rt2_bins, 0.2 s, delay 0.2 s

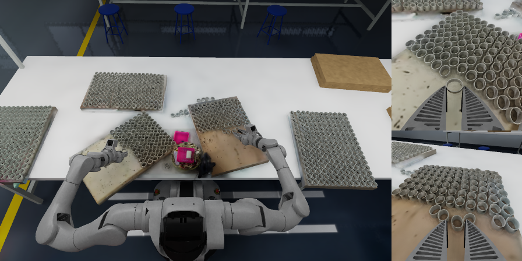R 631 -336 80, 71 35 -61, 44 -90 0, 35. L 469 391 87, 57 -10 -82, -17 -99 0, 32. Camera -168 -18 1261, 57 -3 -82, -1 -100 2

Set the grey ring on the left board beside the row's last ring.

0 128 128 128 128 128 128 181 128 128 128 128 128 128 195
